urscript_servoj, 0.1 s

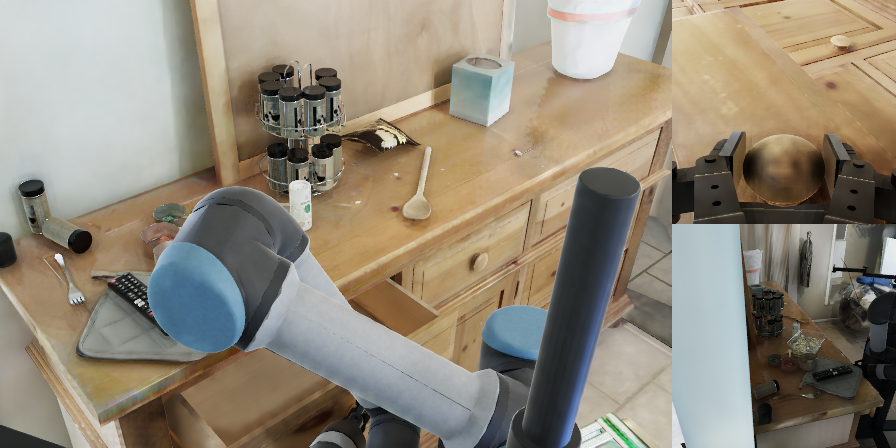R joints -133 -27 150 -200 -153 210, 222 112 104, 58 -69 -44, -8 49 -87, 43. Camera -471 584 1083, 70 -43 -57, -52 -86 0
servoj([-2.3216, -0.4671, 2.6226, -3.4844, -2.6686, 3.6723])
rq_move(126)

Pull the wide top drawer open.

rq_move(120)
